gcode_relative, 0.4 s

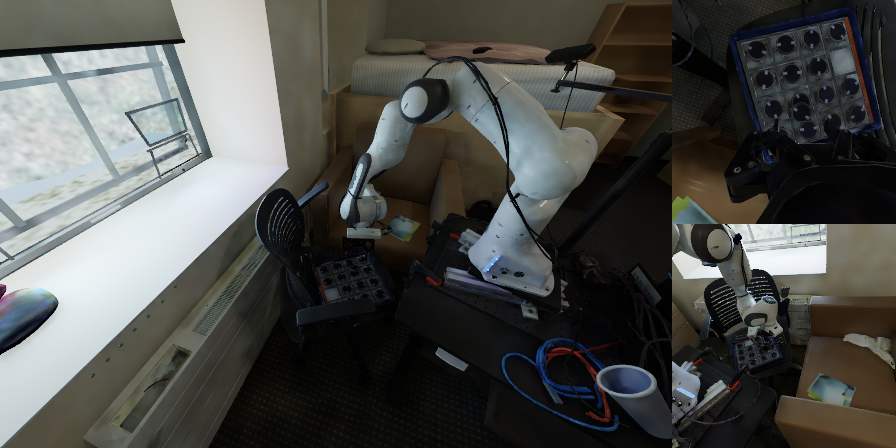R 457 35 -201, -15 28 -95, 81 58 4, 79. Camera 117 684 618, 44 -63 -65, -82 -57 0

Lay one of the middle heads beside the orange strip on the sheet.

G91 G1 X-1.6 Y7.2 Z-19.4 A0.2 B0.2 C0.0 S79.5
